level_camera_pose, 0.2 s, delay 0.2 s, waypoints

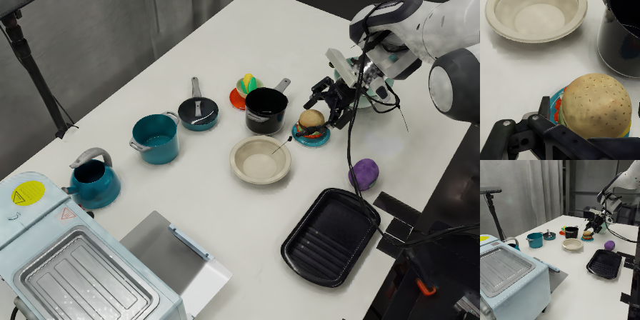R 193 896 861, -68 69 -23, -32 0 95, 88. Camera 947, 0 78 63, 100 0 0
R548724465432569477468500595088

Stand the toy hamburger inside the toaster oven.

R548724465432570477467500595088
